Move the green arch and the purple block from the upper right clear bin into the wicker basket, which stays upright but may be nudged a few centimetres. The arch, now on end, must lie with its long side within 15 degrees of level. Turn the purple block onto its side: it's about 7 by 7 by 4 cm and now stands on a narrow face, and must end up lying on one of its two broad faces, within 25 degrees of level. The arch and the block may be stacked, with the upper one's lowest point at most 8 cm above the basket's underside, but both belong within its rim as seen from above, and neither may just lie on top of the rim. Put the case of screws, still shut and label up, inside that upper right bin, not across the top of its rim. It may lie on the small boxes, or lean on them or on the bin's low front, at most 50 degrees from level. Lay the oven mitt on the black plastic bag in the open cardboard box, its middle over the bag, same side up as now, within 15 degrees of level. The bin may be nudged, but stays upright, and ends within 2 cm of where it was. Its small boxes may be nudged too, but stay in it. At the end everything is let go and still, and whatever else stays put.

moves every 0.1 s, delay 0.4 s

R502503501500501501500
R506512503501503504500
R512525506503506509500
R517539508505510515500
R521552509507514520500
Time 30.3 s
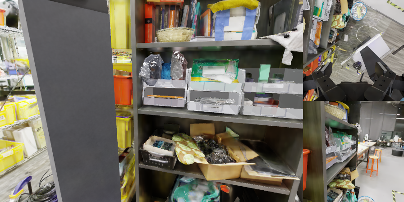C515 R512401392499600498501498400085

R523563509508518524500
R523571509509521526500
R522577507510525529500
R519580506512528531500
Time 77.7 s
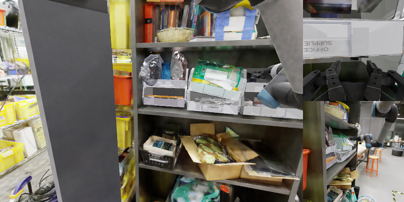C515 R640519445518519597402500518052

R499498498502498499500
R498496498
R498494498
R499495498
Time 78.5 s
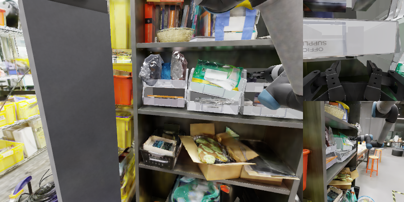C515 R637518444513516598401500513052

R501498499
R501498499
R501498500
R501499500
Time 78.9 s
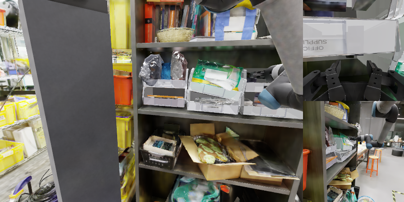C515 R638518444513516598401500513052

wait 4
R500502504498499500500
R500504508
R500504510497498500500
R501504510
R500505509498498501500
R500505508498499500500
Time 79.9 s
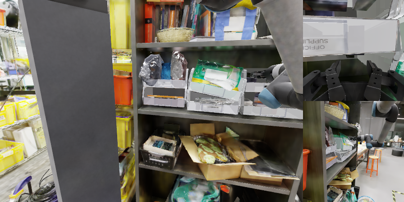C515 R638518445512518598401500512052

R499505507
R499504506498500500500
R499503506
R499504505498499501500
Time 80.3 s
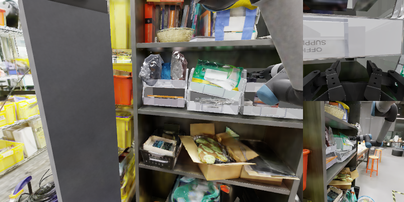C515 R638520448510520597401500511052

R500503505
R500504505498499500500
R500503505
R499504505498500500500
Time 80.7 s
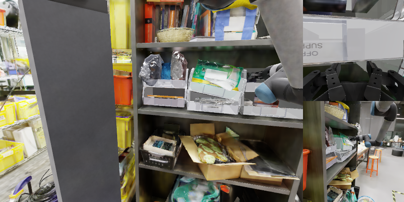C515 R638520450510522597401500510052

R499503504
R499504504
R500503503499500501500
R499504503
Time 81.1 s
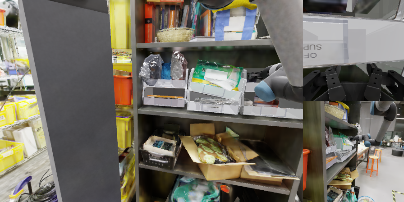C515 R639521451509523597400500510052

R499504503498500501500
R499503504
R499503504
R499502503499499500500
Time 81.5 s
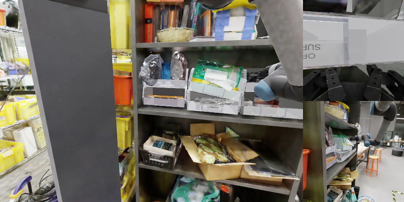C515 R639522452509525596400500510052

R499503503
R499504503
R499503504
R499504502
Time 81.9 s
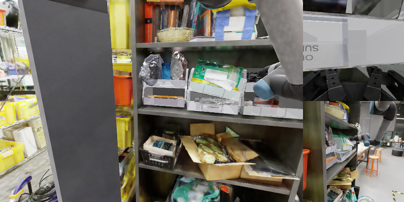C515 R639522453509526596400500510052

R498504502
R498504501
R498504501
R498504500
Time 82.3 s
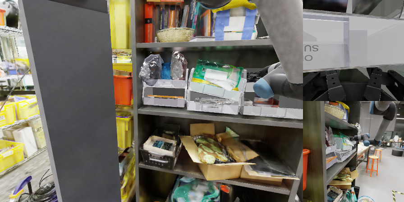C515 R639522454509526596400500509052

R499503500
hold
hold
R499500500499500500460
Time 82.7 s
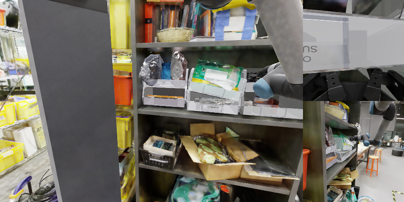C515 R639523454509527596400500509052

R499500500499500500460
R500499500499500500460
R501498500500500500464
R501498500500500500467
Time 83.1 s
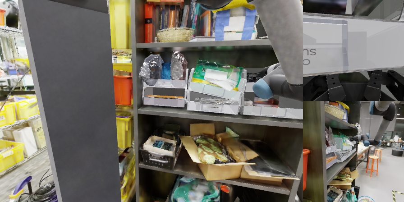C515 R639523454509527596400500509049

R501498500500500500467
R503493495504506499467
R504487490508512498490
R505481486510517499490
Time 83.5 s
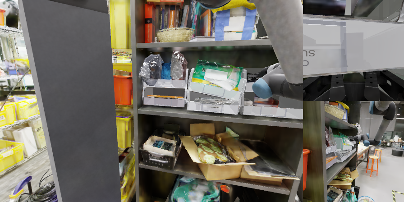C515 R639523454509527596400500509033

R504480486509517500490
R504474490507518501490
R503470493505518501490
R494464496502518501490
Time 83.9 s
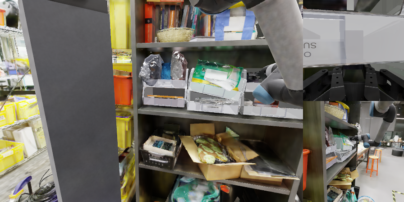C515 R640519452520520596402501521033

R486459496500517501490
R485470496500511501490
R492483495500505501490
R496494494
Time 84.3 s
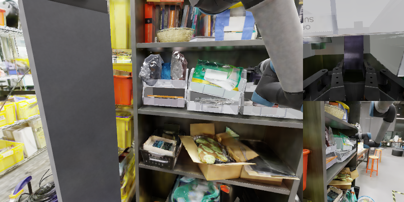C515 R640509449541514590409498542032

R496494494
R497494494
R498495495
R498495495500501500490
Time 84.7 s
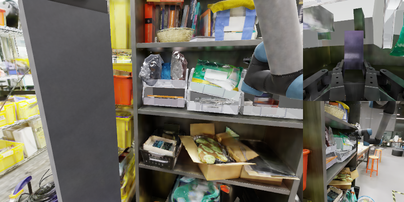C515 R636501447549515586414497550033

R498495495
R498495495
R499496496
R499496496
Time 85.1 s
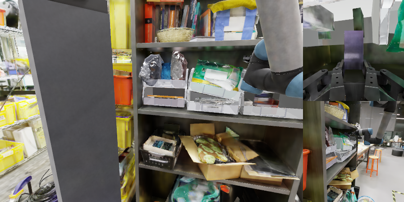C515 R635500446550515586414496551033

R499496497
R499496497499501500490
R499496497
R499497497
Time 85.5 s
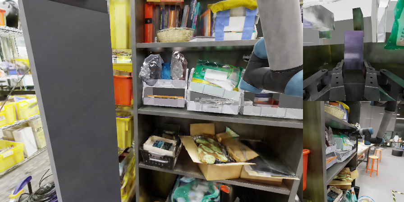C515 R634499445550515585414496551033

R499497497
R499497497
R500496497
R500496497
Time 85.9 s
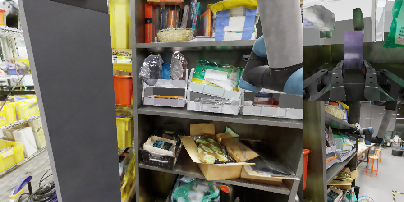C515 R633499444551516585415496552033

R500496497
R499497497
R499497497
R499497497
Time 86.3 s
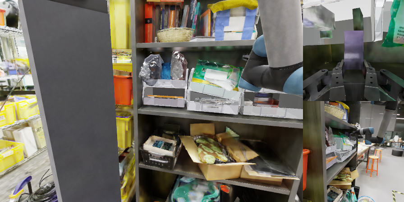C515 R633498443551516585415496552033

R500497498
R501497499
R501498499
R501498499
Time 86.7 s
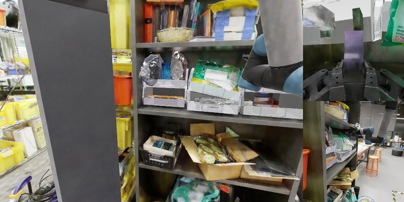C515 R632498442551516585415496552033

R501498499
hold
hold
hold
hold
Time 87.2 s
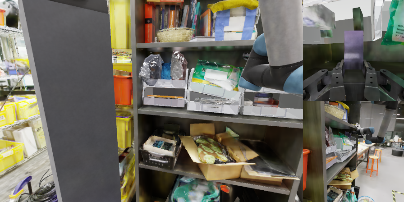C515 R632497442551516585415497552033

R499500496501501501490
R495499486502502504490
R490497472504503507490
R484494457506503511490
R477490446508504514490
R469486438510505516490
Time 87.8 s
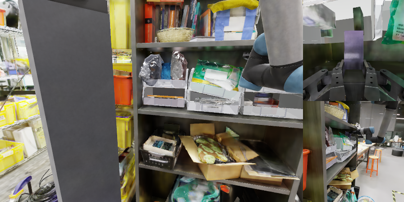C515 R632497441551515584415495553033

R461480435512507518490
R453475434514507519490
R445469437516507521490
R440463441517507521490
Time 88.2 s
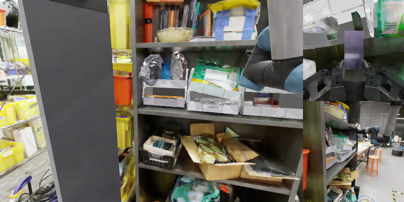C515 R624494423553517583420477555033

R437458449517507521490
R436453457517507520490
R437450466517507518490
R440449474517507517490
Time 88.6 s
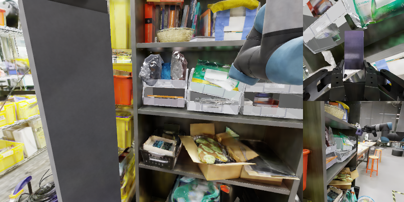C515 R605483399556515581435447554033

R446451481516506515490
R453455487515505513490
R463461492512504510490
R473470496509503508490
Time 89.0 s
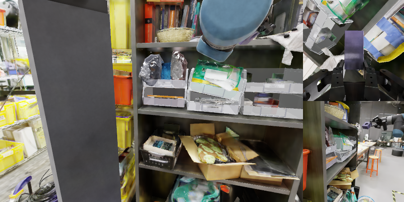C515 R582466386560511579455423545032

R484481498506502505490
R493492499503501502490
R498499500
hold
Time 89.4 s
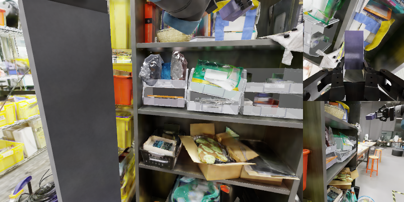C515 R567451382563508577469411534032

hold
hold
hold
R501501502500500501490
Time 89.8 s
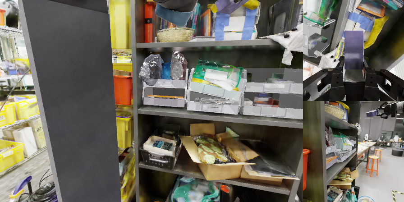C515 R566449382564507577470410532032

R504501509501499504490
R508500520501498509490
R510499533502497513490
R510498545502496517490
R508496556502496519490
R504494567500496521490
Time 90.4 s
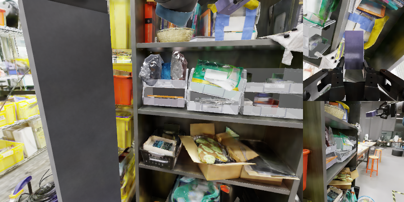C515 R567449385563509577475408531032

R497491575498497522490
R487489581497497522490
R476486583496498521490
R465483582495498520490
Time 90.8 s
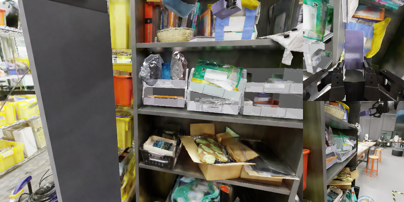C515 R570448403555521581496404528032

R456481577494499518490
R450479570493500516490
R447479560493500513490
R448479549493500510490
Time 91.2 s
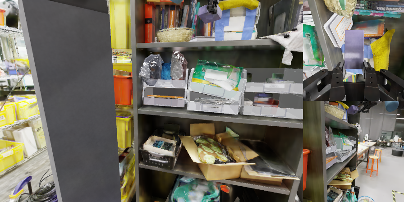C515 R562444433544539581521408533032

R453481537494500508490
R463484526496501505490
R477489515498501503490
R490495506
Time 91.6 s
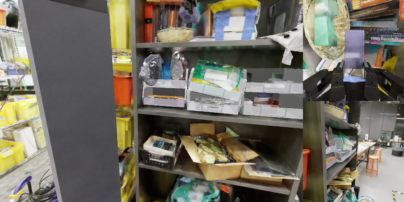C515 R544438456536554576537417541032

R498497502
hold
hold
hold
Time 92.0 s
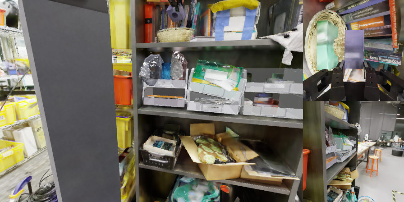C515 R533434462533559574542421544032

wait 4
R504511506
R513538520
R518564531499499501490
R514564529
R506537515
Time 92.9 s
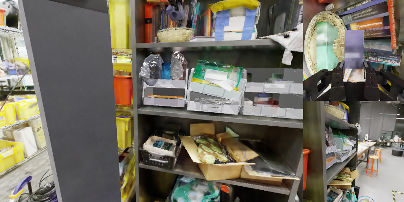C515 R534434463534558574541420544032

R501512504
hold
hold
hold
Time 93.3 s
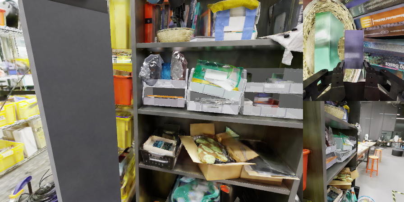C515 R539453472532559574542421545032

R501499501495500503518
R502498503489500505518
R499494498489500505518
R494493492493500503511
R491492488496500502500
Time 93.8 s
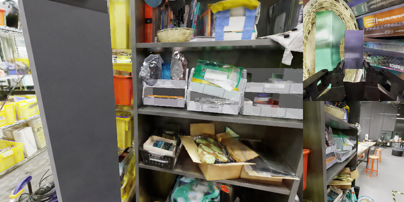C515 R539454472532561573543422546032

R493494490496500501500
R491487484498500500500
R486481477501500499500
R483472471504500498500
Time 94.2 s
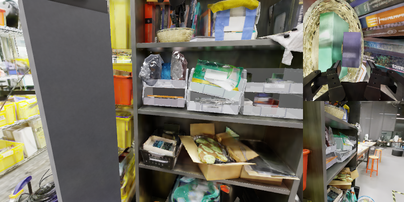C515 R537451470528570566546430554049

R483470471505500498500
R490479481504500499500
R495491491
hold
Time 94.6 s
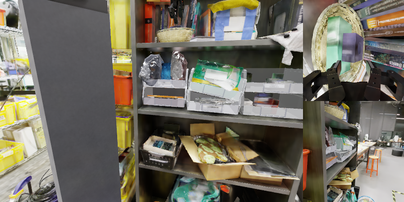C515 R533445463529570566546430554050

hold
hold
hold
hold
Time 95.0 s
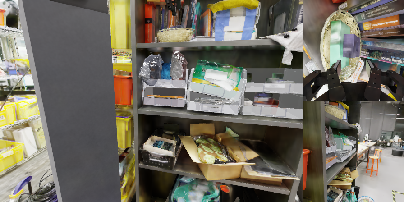C515 R531440459530567568545427552050

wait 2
R509488485500500500535
R518475470500500500535
R516477473500500499533
R506490488500500499522
R499501500500500500510
hold
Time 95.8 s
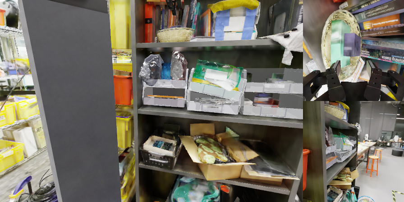C515 R533436454529567568546428552063

hold
hold
R503503501
R511509502501498499500
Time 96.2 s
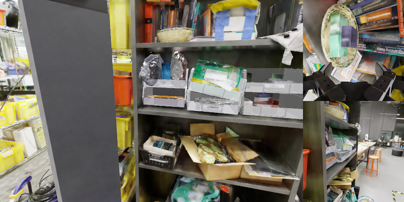C515 R535434451530567568545427552084

R522519502503495497500
R532529501505493495500
R538539498507492494500
R540545494508491493500
R538550489509491492500
R532551484510491490500
R524551481510492489500
